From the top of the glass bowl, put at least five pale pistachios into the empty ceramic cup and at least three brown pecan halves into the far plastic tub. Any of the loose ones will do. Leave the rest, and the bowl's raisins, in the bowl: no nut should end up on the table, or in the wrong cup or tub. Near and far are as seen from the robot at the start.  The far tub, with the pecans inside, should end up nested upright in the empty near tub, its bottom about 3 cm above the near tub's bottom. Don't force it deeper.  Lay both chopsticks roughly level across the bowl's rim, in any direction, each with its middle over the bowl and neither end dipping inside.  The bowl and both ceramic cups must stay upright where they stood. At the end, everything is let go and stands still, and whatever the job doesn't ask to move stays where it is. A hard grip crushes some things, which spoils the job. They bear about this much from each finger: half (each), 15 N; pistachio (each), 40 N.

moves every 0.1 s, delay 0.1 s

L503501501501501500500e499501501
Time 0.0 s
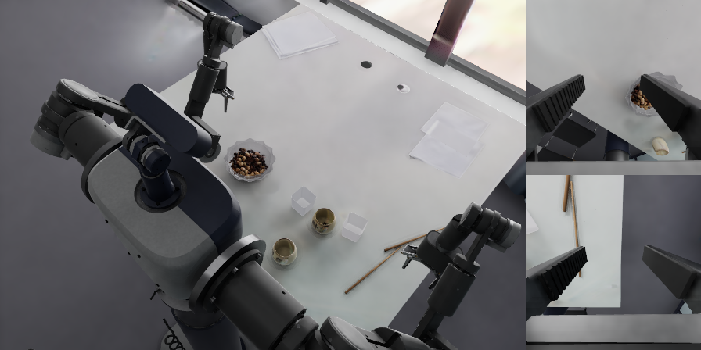C555 R610782357496600500572503430075e591747301 L462767501493600495600507496074e448743456

R501501498 L511501502503503499500e496503502
R502501498 L520504503505505498500e491507504
R501501498 L528508500505507498500e486510506
R501500498 L532512491505509498500e483512507
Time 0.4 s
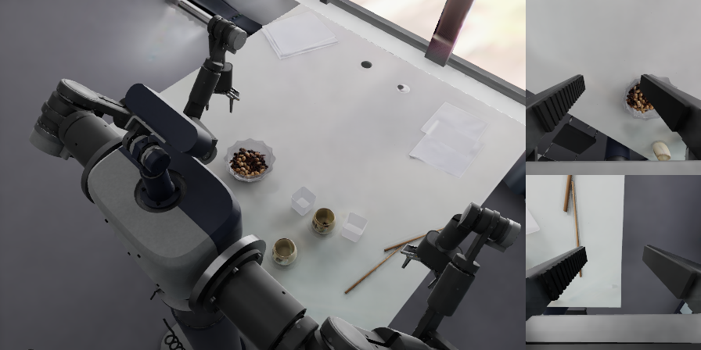C555 R610781357496600500572503431075e591747301 L468769502495600500599505491074e446745457

R501500498 L533518480503511499500e480514506
L531524468500512500500e479514505
L525528458498512501500e479513504
L517529451497511502500e481512503
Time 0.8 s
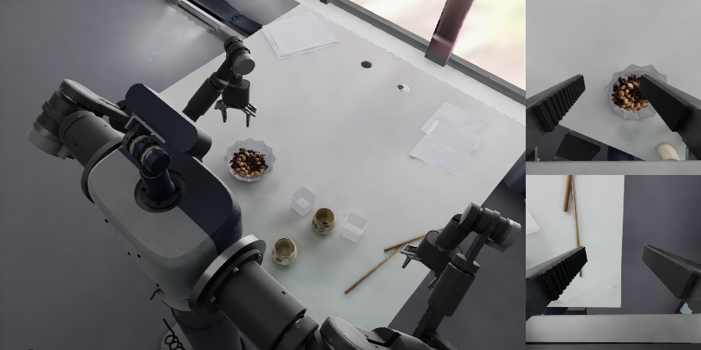C555 R610781357496600500572503431075e591747301 L483777491497600503597504476074e438750459

L508528451496510503500e483510502
L501522460495508503500e487507502
L499513475497505502500e493504501
L499504491e498501500
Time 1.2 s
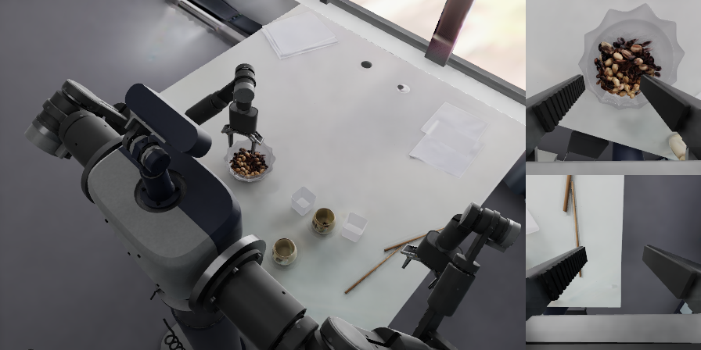C555 R610781357496600500572503430075e591747301 L486788473493600497593505465074e431754460

L500500498
L502498500
L502498500
L502498499
L501499499
hold
L501506497500499501500e498501500
L502519492e492504501
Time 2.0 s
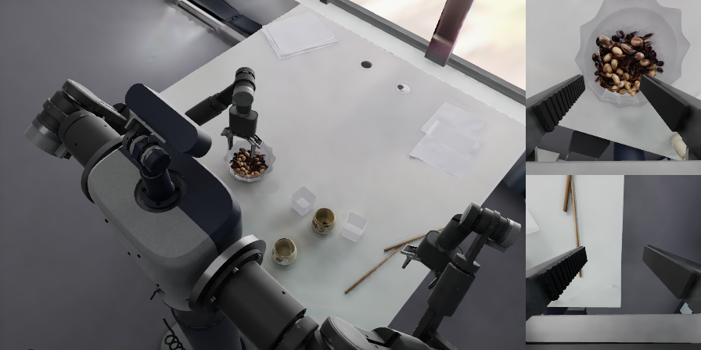C555 R610781357496600500572503430075e591747301 L486789471493600497593505464074e430755460

L500521491e489505501
L497512495e494503501
L498503499
hold
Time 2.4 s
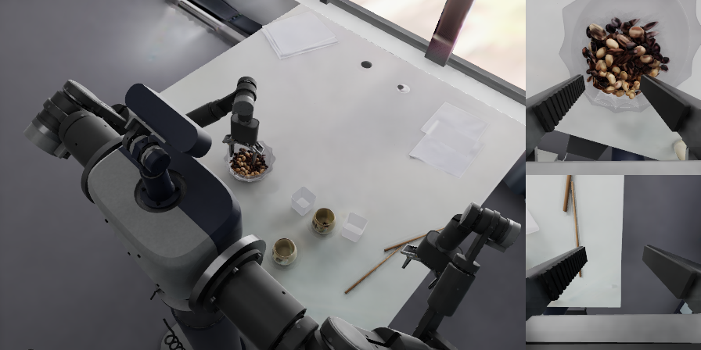C555 R610781357496600500572503430075e591747301 L486795469493600497593506464074e427756461

hold
hold
L500501500500499501460
L500502499500499501460
L500502499499499500460
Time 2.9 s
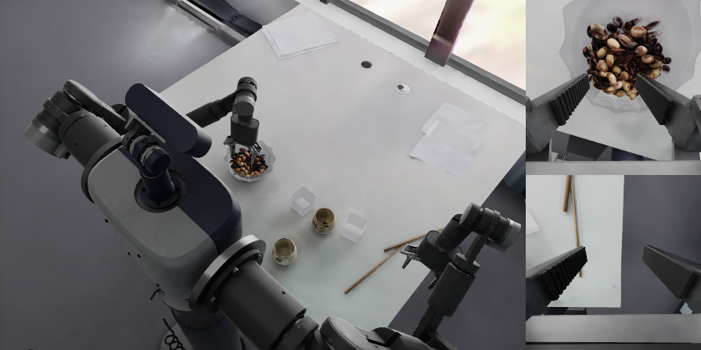C555 R610781357496600500572503430075e591747301 L486795469492600497593506465055e427756461

L499502499499499500473
L499502500500500501492
L500502500
hold
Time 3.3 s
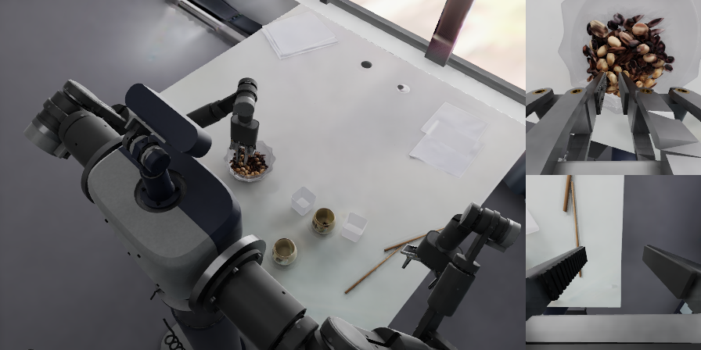C555 R610781357496600500572503430075e591747301 L486796469491600497593507465018e427757461

L500502500
L500502500
hold
L500502500
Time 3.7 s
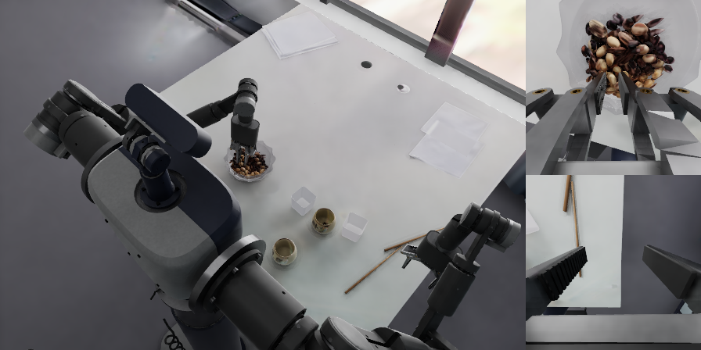C555 R610781357496600500572503430075e591747301 L486796468491600497593507465018e427757461

L500503500
L499502500
L499502500
L500502500
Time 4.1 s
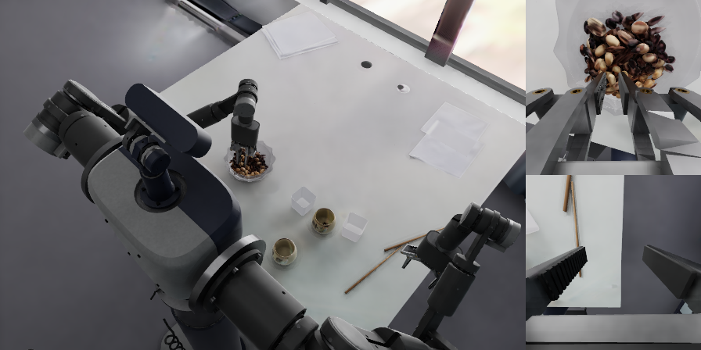C555 R610781357496600500572503430075e591747301 L486797468492600496594507465018e427757460

hold
L500502500
L499502500
L499502500
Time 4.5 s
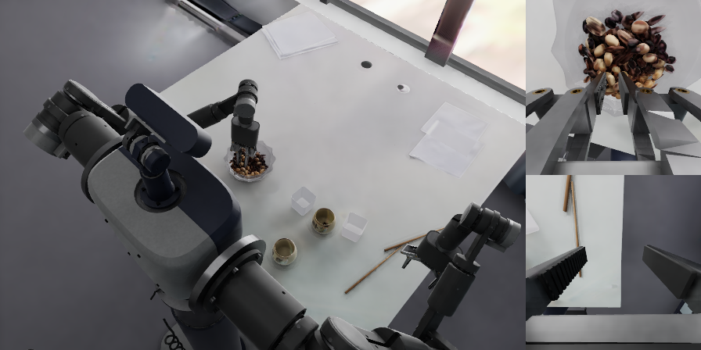C555 R610781357496600500572503430075e591747301 L486798468491600496594507465018e427757460

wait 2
L500501500
hold
L500502500
hold
L499501500
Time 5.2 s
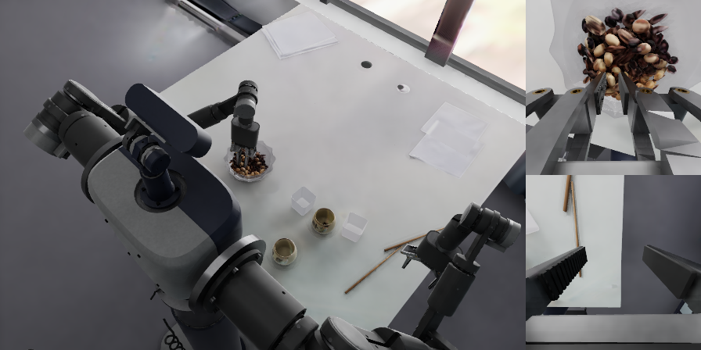C555 R610781357496600500572503430075e591747301 L486799468491600496594507465018e426757460

L499501500
L500501500
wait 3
L500501500500500500490
L500500500500500500490
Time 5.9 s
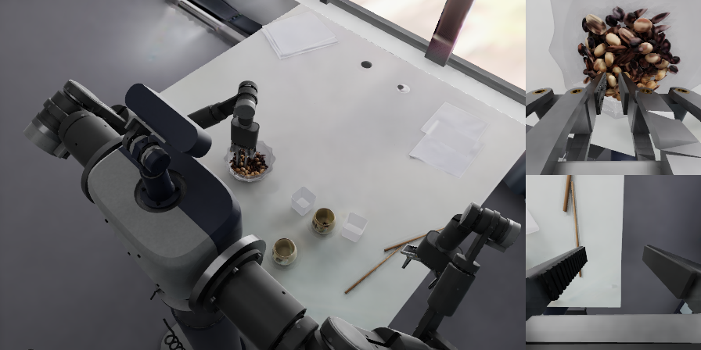C555 R610781357496600500572503430075e591747301 L486799468491600496594507466015e426757460

L500500500500500500494
hold
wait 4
L500495500
L501490500
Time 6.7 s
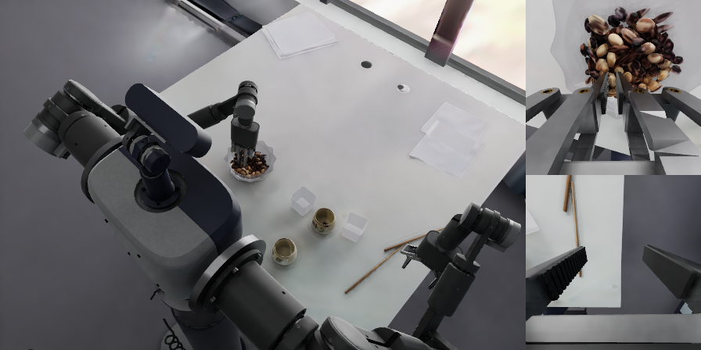C555 R610781357496600500572503430075e591747301 L485799468491600496594507466010e427757460

L503484501
L503479501
L505481496
L506484491
